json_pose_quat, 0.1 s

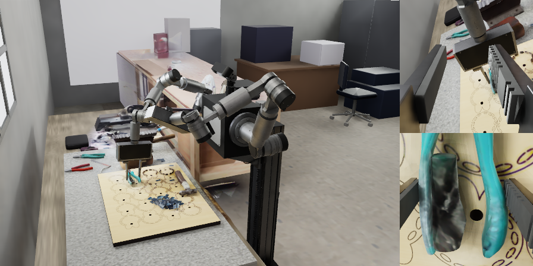R 554 -57 42, 10 2 -99, -99 -9 -10, 53. L 490 200 388, 16 -92 -35, -88 2 -47, 27. Base. Head 0 51. Camera 790 1516 835, -32 -88 -34, -94 34 0
{"right": {"position": [0.554, -0.057, 0.042], "rotation": [0.042, -0.736, 0.675, -0.032], "gripper": 0.053}, "left": {"position": [0.490, 0.200, 0.388], "rotation": [0.242, 0.470, -0.672, 0.518], "gripper": 0.027}, "base": [0.000, 0.000, 0.000], "head": [-0.001, 0.899]}

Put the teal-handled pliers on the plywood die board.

{"right": {"position": [0.556, -0.057, 0.038], "rotation": [0.043, -0.736, 0.675, -0.033], "gripper": 0.012}, "left": {"rotation": [0.242, 0.471, -0.672, 0.517], "gripper": 0.026}, "head": [0.000, 0.897]}
